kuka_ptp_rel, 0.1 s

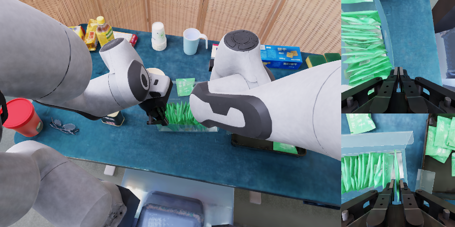R joints 20 -8 10 -150 -5 147 -25, 397 -40 163, 10 -2 -99, 21 -98 4, 8. L joints -13 -15 1 -166 -44 143 65, 310 124 117, -8 -42 -91, -99 -6 12, 2. Camera -4 -3 810, 45 15 -88, 31 -95 0

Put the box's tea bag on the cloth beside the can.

R: PTP_REL {A1 0.31, A2 -2.06, A3 -0.16, A4 0.35, A5 0.48, A6 -2.18, A7 -0.17}
R: GRIP(0.5)
L: GRIP(0.0)
